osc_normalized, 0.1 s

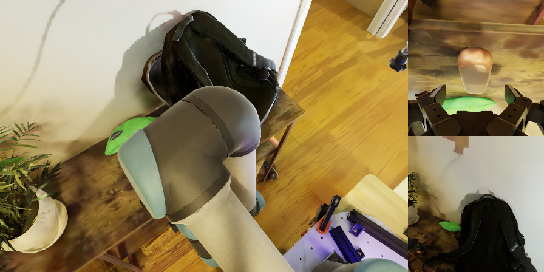R 525 160 359, 72 0 -70, 0 100 0, 85. Camera 191 240 1226, 38 -31 -87, -63 -78 0

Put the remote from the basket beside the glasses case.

[-0.001, -0.003, -0.001, 0.000, 0.000, 0.000, -1.00]
